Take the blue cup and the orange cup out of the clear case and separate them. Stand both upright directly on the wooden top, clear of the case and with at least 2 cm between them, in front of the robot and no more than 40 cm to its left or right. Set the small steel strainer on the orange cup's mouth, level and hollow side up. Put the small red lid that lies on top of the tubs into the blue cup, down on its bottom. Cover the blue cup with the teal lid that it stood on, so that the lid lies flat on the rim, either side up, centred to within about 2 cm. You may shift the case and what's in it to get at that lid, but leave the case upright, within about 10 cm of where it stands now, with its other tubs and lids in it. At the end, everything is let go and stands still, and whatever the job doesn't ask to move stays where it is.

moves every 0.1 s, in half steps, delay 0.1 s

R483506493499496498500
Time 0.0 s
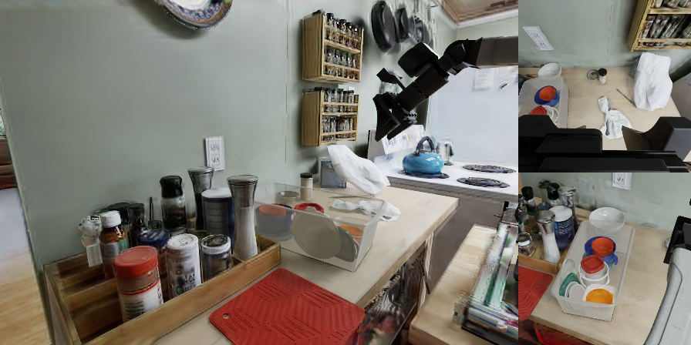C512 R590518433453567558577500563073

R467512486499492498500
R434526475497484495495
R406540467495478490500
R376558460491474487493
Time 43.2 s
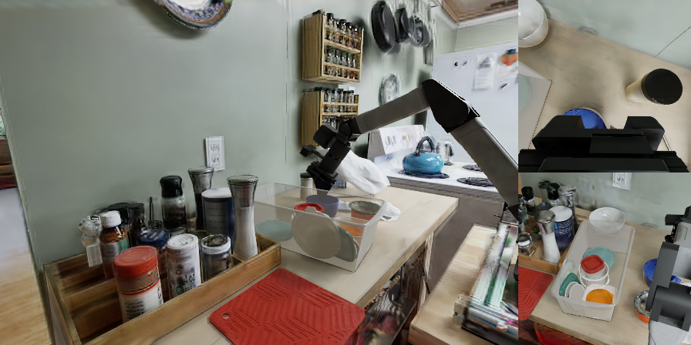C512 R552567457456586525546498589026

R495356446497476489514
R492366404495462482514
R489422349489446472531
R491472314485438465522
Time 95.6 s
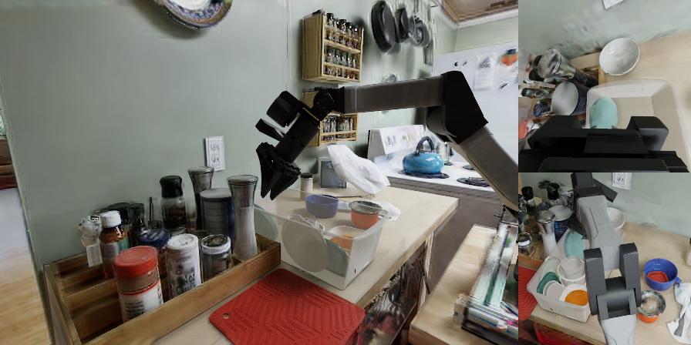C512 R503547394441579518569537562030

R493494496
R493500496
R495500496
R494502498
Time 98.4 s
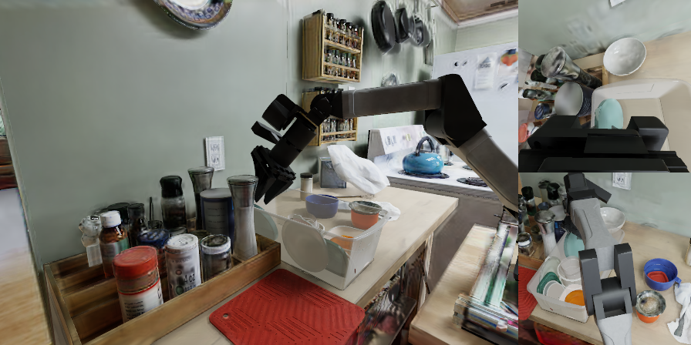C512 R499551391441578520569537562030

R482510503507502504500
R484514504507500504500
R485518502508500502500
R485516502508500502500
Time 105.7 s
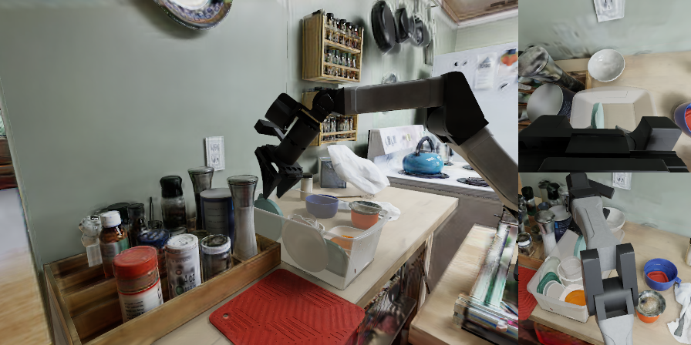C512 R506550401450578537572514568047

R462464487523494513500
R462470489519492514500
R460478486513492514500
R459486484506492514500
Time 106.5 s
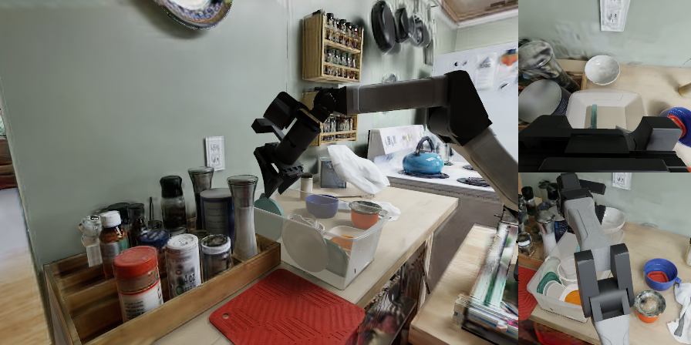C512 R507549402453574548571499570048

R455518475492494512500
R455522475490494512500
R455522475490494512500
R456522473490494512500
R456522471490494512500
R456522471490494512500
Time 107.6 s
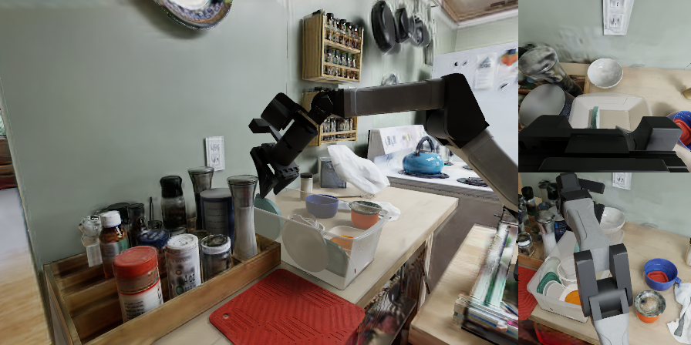C512 R504549402450572548571502571048

R485518479491496504500
R486518477491496502500
R488518478491496502500
R489518480493496502500
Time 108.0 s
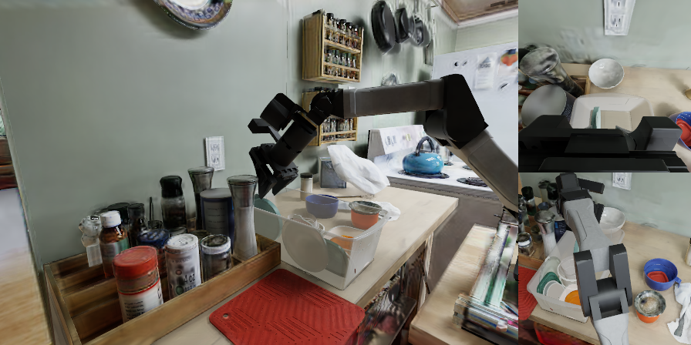C512 R503550402449572548571503571048

R493518481494496500500
R495518482494496498500
R497516482494496498500
R498516485495496496500
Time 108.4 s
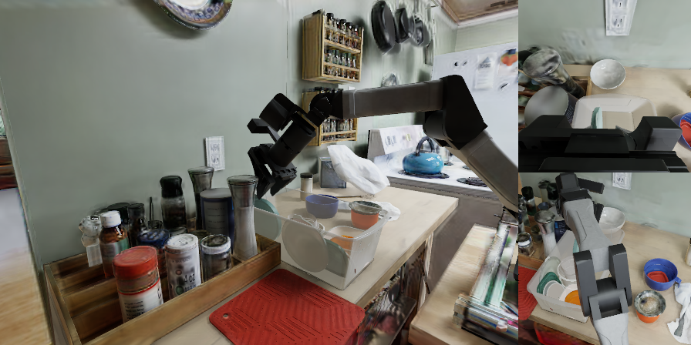C512 R502550402448572547570505571048

R502516486497496497500
R503516488497498495500
R505516489497498495500
R507516491497498495500
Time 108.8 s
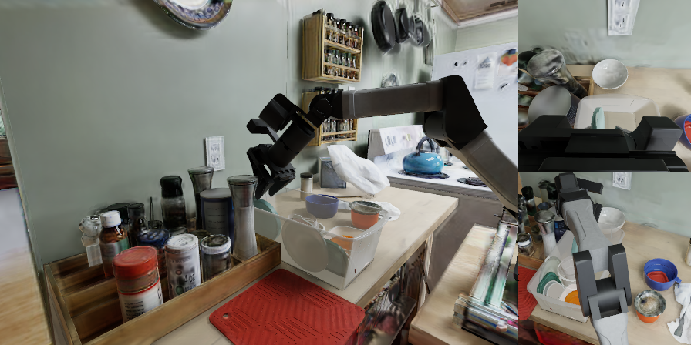C512 R501550401447571546570506571048

R508516494497498495500
R508516494497498495500
R510516495498500493500
R511514497500500494500
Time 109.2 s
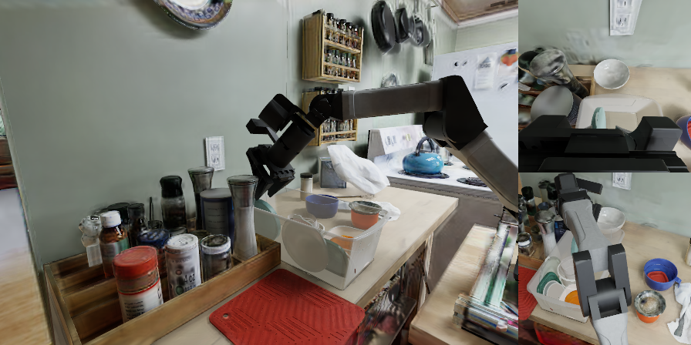C512 R500550400446571545569507572048

R511514497500500492500
R513514498500500492500
R513514499500500492500
R513514499500500492500
R512514501500500492500
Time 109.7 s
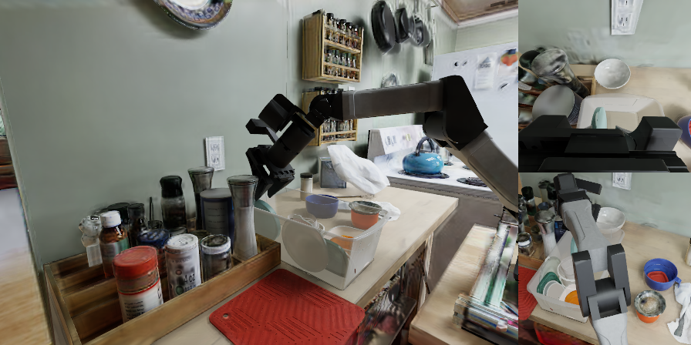C512 R500550399446571544569508572048

R514514502500500492500
R514514502500500492500
R514514502500500492500
R514514502500500492500
R514514502500500492500
R514514502500500492500
R513514504500500492500
R513514504500500492500
R513514504500500492500
R513514504500502492500
R513514504500502492500
R513514504500502492500
R513514504500500492500
R513514504500500492500
R513512504500500492500
R513514504500502492500
R517512507500502492500
R519510512500502492500
R521510514501502490500
R525510515499500489500
R525508515499500489500
R528508518499500489500
R529506521501502488500
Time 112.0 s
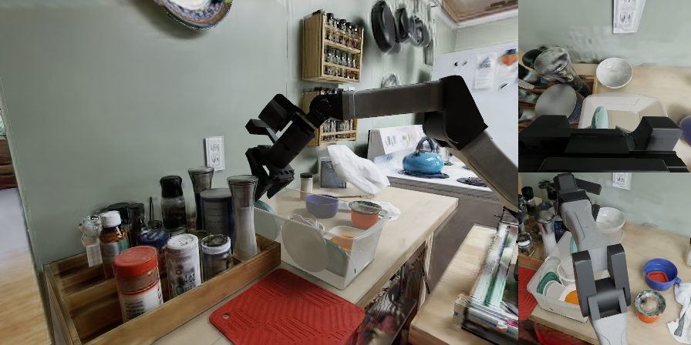C512 R500550398445572542568509573048

R530506525501502488500
R532504526503504488500
R532502528503504488500
R532498528503504488500
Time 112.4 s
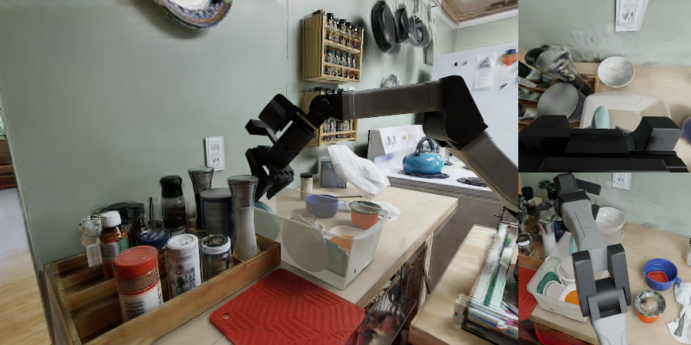C512 R500550398445573541567510573048

R532496528505504489500
R532490528505504491500
R532486528507504491500
R532480528509504492500
R532472528508504494500
R532468528510504495500
R532462528510504495500
R532462528510506495500
R532464528510506495500
R532462528509504496500
R529462529511504497500
R532464528510506495500
R529464529509506496500
R525464528509506496500
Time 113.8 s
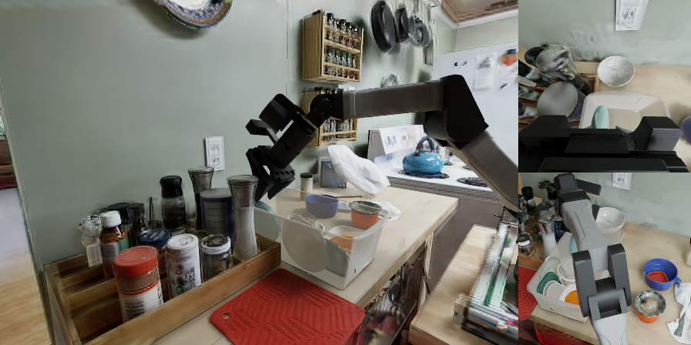C512 R501550398446574541567509574048

R519466526508506500500
R507470519507504504500
R494472505504500507500
R483474493501498511500
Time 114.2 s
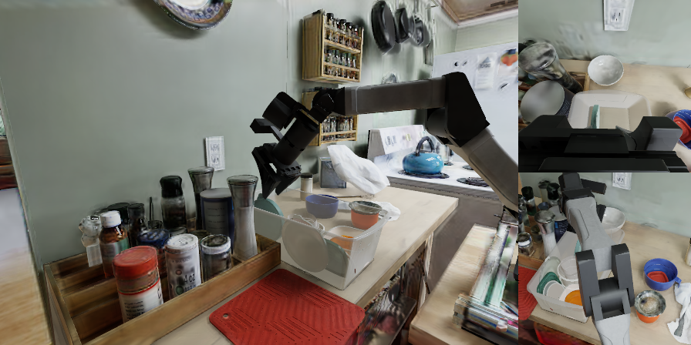C512 R506549402451575545570501572048

R480474490499498512500
R480474490499498512500
R481474493499498512500
R483476495499500512500
R483476495499500512500
R483476495499500512500
R483476495499500512500
R483476495499500512500
R481480494499500512500
R479484492499500510500
R480486490501500511500
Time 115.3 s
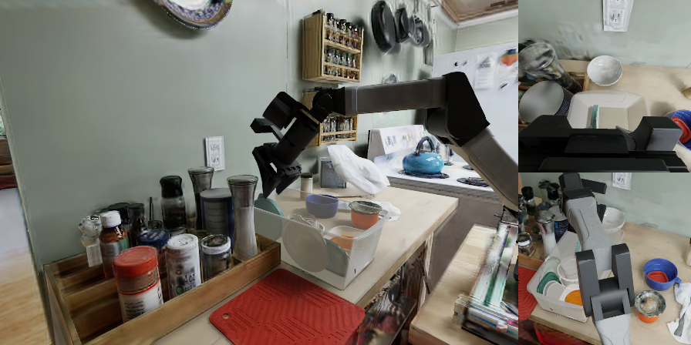C512 R506549402451574545570502572048

R480488490501500511500
R484494491500500508500
R487496496500500506500
R492492500
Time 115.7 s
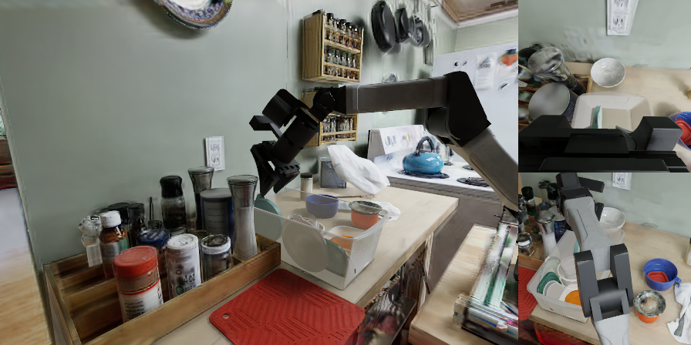C512 R504548401449573545569504573048

R492488500502502507500
R492482500504502507500
R492474500504502509500
R492472500505502510500
R491474502506502508500
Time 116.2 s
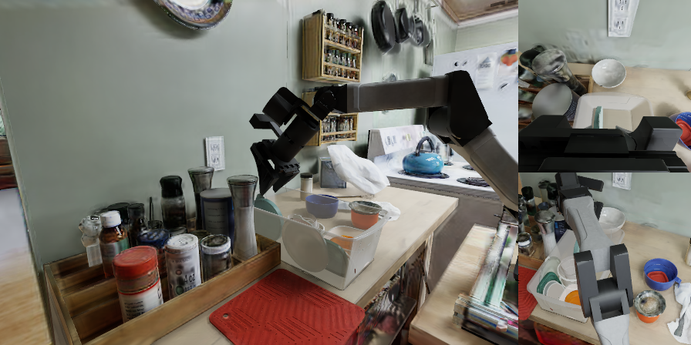C512 R504546400447572545568504573048

R493482504506502508500
R494490505505504506500
R494492507505504504500
R498496508506504502500
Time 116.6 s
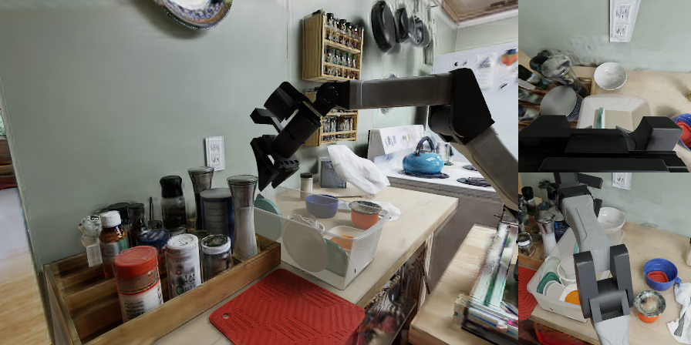C512 R503544400445571545568506573048

R498498508506504502500
R498498508504504501500
R496498505
R496498505
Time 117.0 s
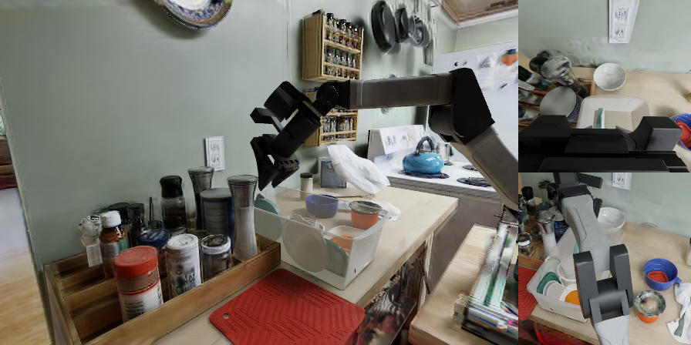C512 R503544400446570546569505573048

R497498503
hold
hold
hold
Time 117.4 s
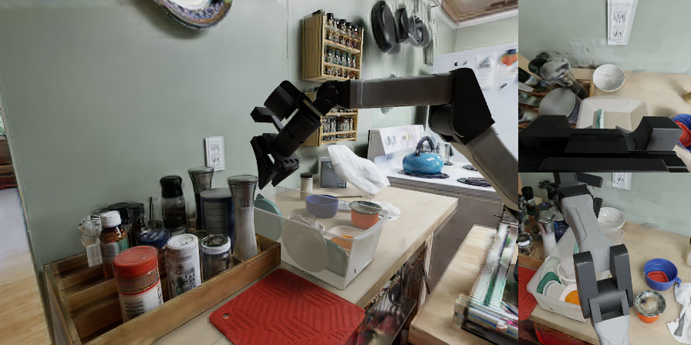C512 R503543401446569548569505572048

R498504499
R498506499
R500508500
R500508500
R500508500
R500508500
R495510494500500500500
R491512489
R489516487
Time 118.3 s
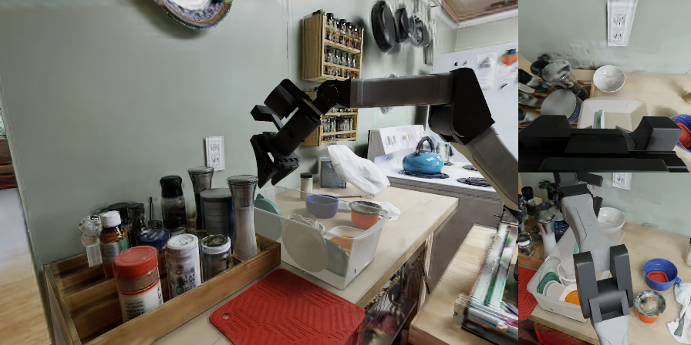C512 R503542401445569548569506572048

R489524487
R490532491
R492540498499500496500
R498550501498500491500
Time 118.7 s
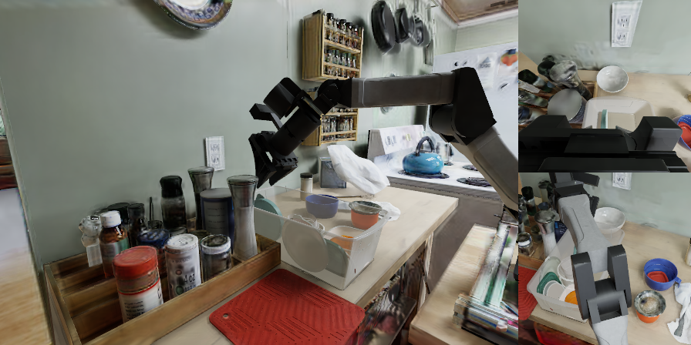C512 R501542398443567547569507572048

R501560502497500489500
R503568503496500486500
R505574504494500484500
R507574504494500484500
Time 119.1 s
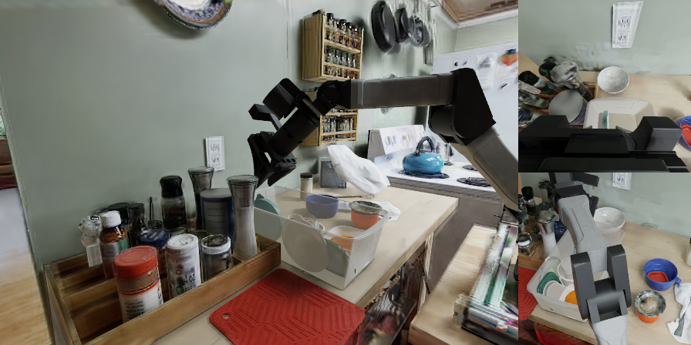C512 R500543398443567547569508572048

R508572502494500484500
R508562500494498486500
R508558500494498486500
R508556500493498488500
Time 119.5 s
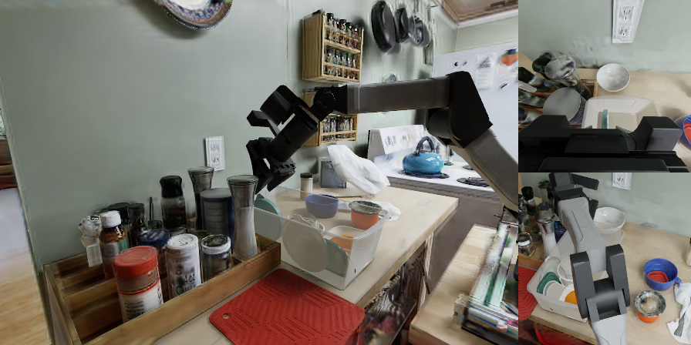C512 R500545398444569547569507572048

R509556498493498488500
R509554498493498488500
R509552498493498488500
R509552498493498488500
R509552498493498488500
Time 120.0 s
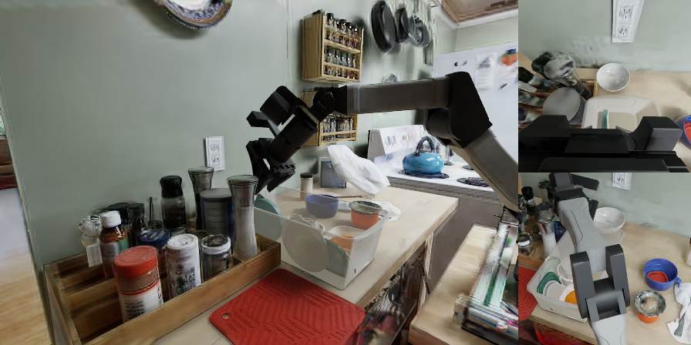C512 R500546398444569547569507572048

R508550500495498488500
R510538503497498489500
R509522505498500493500
R507504504
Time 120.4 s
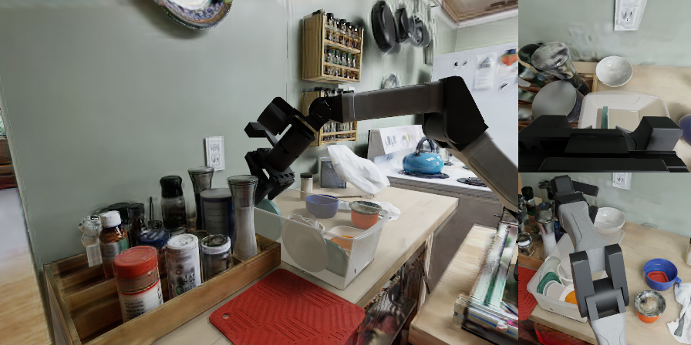C512 R500553398447573544569506573048

R506496502
R504494499
R505494497
R505494497
R505494497
R505494497
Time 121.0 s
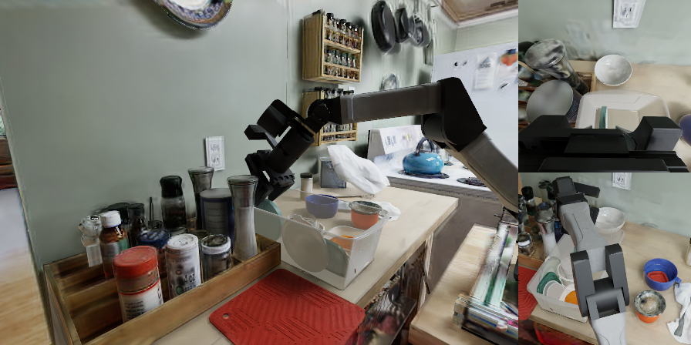C512 R501553398448573544569505572048

R502494499
R502492499
R501492498
R498492499
